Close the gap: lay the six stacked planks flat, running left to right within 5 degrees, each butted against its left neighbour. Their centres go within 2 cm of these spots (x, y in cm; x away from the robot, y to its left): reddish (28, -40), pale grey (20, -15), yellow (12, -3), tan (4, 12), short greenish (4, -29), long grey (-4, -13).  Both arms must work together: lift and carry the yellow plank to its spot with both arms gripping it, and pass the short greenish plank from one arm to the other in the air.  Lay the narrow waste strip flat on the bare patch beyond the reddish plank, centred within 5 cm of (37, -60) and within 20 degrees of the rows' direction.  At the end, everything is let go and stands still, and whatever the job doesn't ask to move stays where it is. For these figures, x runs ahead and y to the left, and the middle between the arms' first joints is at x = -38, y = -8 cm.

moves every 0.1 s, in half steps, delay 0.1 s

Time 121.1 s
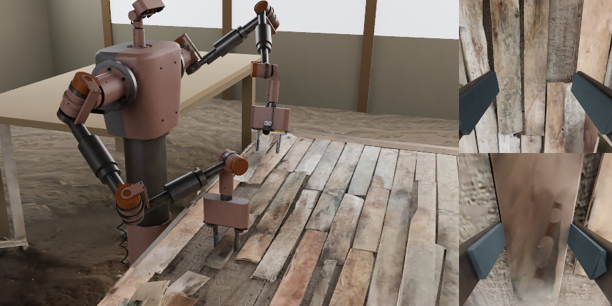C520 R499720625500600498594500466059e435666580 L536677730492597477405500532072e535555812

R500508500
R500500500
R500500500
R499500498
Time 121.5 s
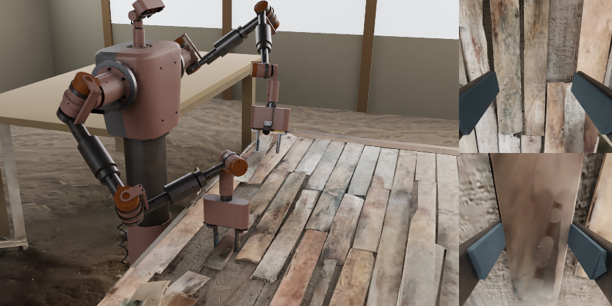C520 R499720625500600498594500466059e434667581 L536677730492597477405500532072e535555812

R499498498
hold
R503498501
R507496502
R506498500500500500514
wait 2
R500500500500500500489
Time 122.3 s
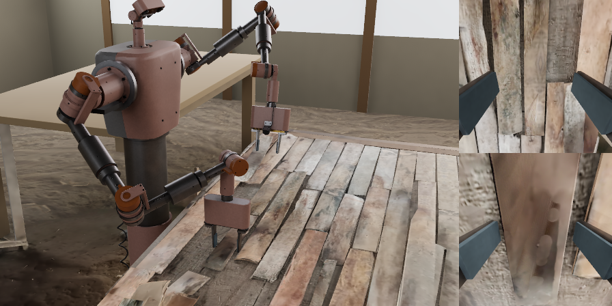C520 R499720625499600498594500466074e435667581 L536677730492597477405500532072e535555812

R500500500500500500489
R500500500500500500495
hold
hold
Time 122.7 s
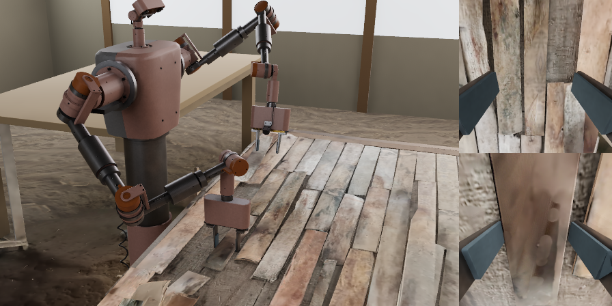C520 R499720625499600498594500466064e435667581 L536677730492597477405500532072e535555812

hold
R500480500
R500460500
R502442493
R502434487
R500432460502500499515e502486487
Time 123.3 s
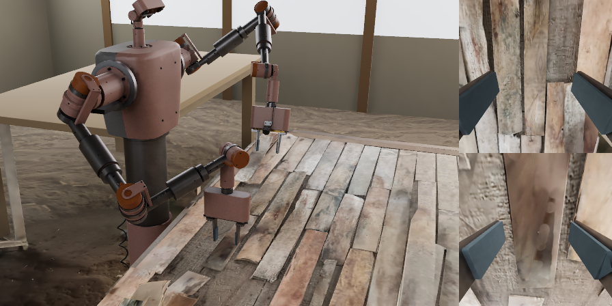C520 R499712624499600498594501466064e437664580 L536677730492597477405500532072e535555812

R499432437502498499515e489486476
R498434429503502497505
R497438431
R497452444
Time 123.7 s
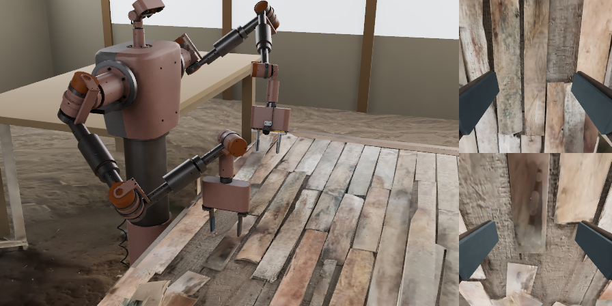C520 R498699613499600500594501467079e436661576 L536677730492597477405500532072e535555812

R497462456
R498480477e498502501
R501492491e499508509
hold
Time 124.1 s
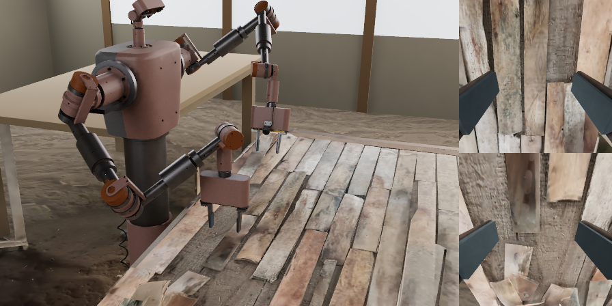C520 R498692605501600500594499466079e435658572 L536677730492597477405500532072e535555812

hold
hold
L496502501e503504501
L486510507499504504500e513524519
L476518515497510510500e527556546
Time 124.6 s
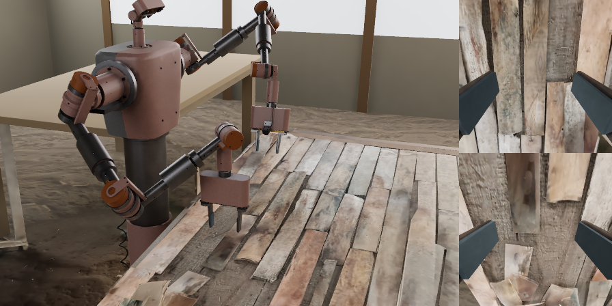C520 R498692605501600500594499466079e435658572 L535678731491597478406499533072e536559816

L470526523492512513500e537586574
L470532534488512515500e536612600
L476538551488510515500e524632619
L487544571489506510500e504644635
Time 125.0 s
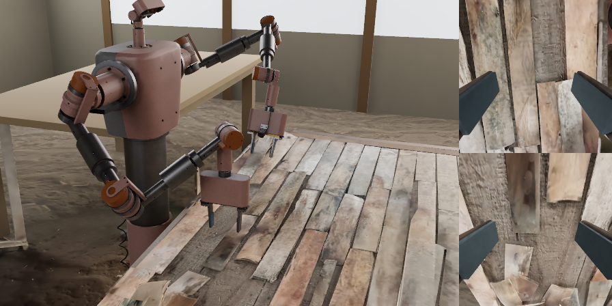C520 R498692605500600500594500466079e435658572 L530683737481595474409493542072e541574829

L500552594489500506500e477648649
L510558617494496502500e448642657
L520564646501490497500e419628654
L523564670508486493500e395604650
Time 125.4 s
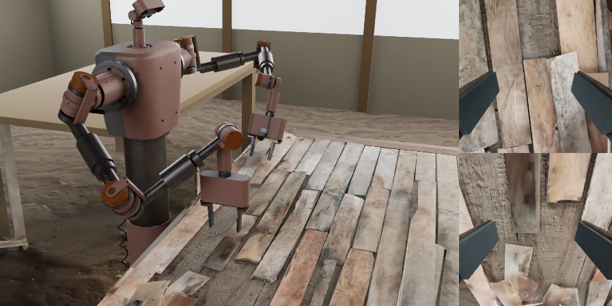C520 R498692605500600500594500466079e435658572 L531694757478593469410493543072e535602858

L518562693516484490500e378574639
L512554706522482490500e370546623
L504540707526482491500e372520605
L496524697528484490500e384500584
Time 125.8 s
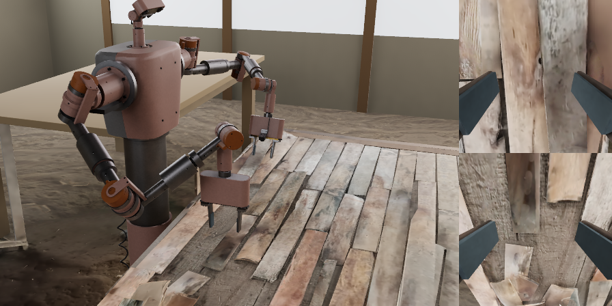C520 R498692605500600500594500466079e435658572 L536706801489598481405496532072e510616886

L490510669529488492500e401486563
L490502631523492494500e428484543
L492500577514496497500e456488524
L494500532506496498500e482494509
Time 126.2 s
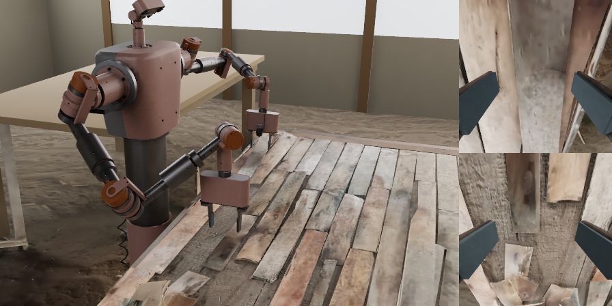C520 R498692605500600500594500466079e435658572 L534707826494600495403496526072e495615896

L498500507
hold
hold
hold
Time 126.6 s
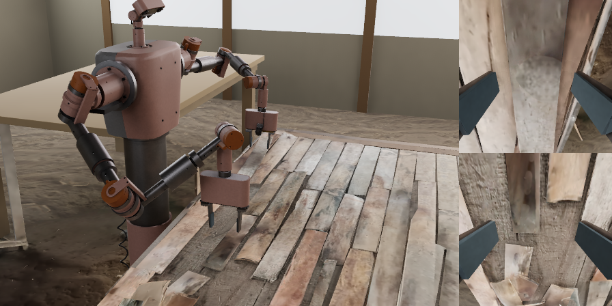C520 R498692605500600500594500466079e435658572 L534707829495600497403496525072e493614897

L500508500e504502499
L498526501e507506495
L496530501e507508495
L496518501e505504496
L498506501
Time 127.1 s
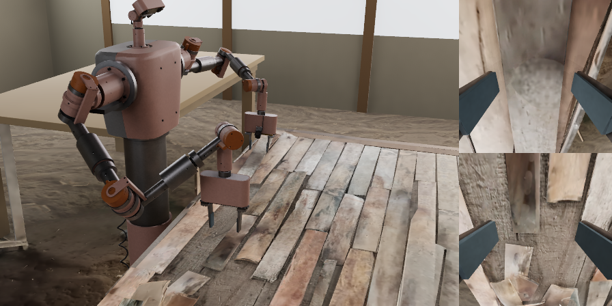C520 R498692605500600500594500466079e435658572 L533712829495600497403496525072e493615897

hold
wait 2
L504500499
L508500497
L504504499
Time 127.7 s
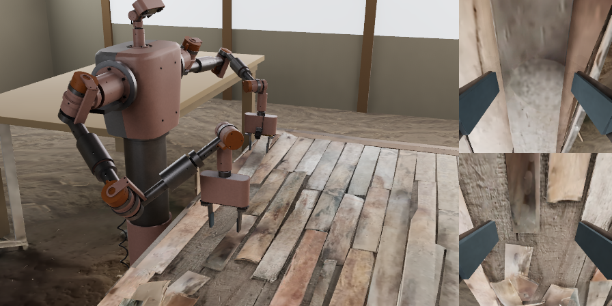C520 R498692605500600500594500466079e435658572 L534712829495600497403496525072e494615897

L500508500
L500510500
L500510500
L500508500
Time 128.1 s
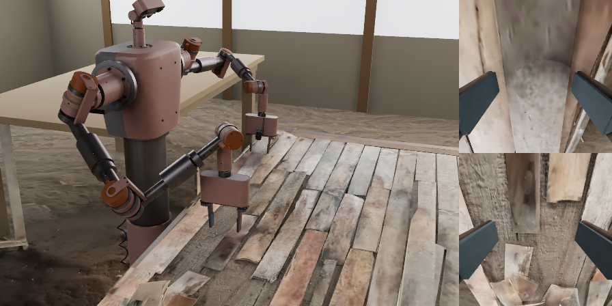C520 R498692605500600500594500466079e435658572 L534713828495600497403496525072e494615897

L500506500
hold
hold
L500500500501502502460
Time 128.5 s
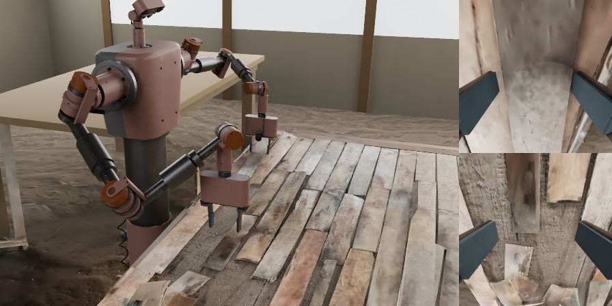C520 R498692605500600500594500466079e435658572 L534714828495600497403496525072e495615896

L500500500501502502460
L500500500500500500460
L500500500500500500460
L500500500500500500460
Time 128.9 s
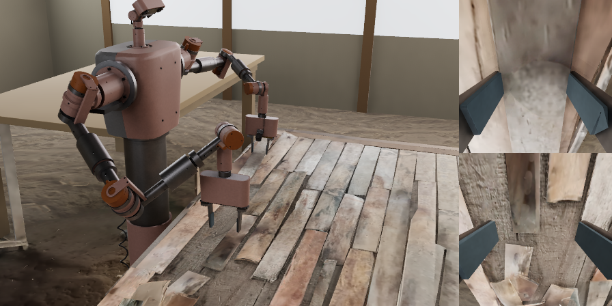C520 R498692605500600500594500466079e435658572 L534714828495600497403496525060e495616896

L500482500
L500464500
L509446488
L515436478
